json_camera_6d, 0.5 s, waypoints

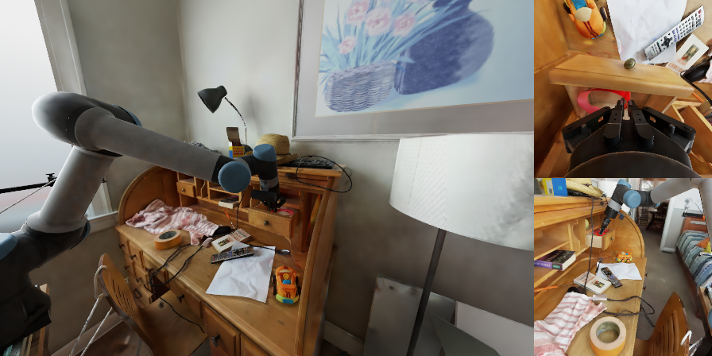R 29 140 674, 13 80 59, -93 -11 35, 7. Camera 509, 0 -98 -21
{"arm": {"position": [0.029, 0.140, 0.674], "rotation": [-0.341, 0.592, -0.730, -0.931, -0.106, 0.349], "gripper": 0.007}}

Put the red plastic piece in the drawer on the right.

{"arm": {"position": [0.034, 0.170, 0.696], "rotation": [-0.353, 0.601, -0.717, -0.927, -0.122, 0.354], "gripper": 0.000}}
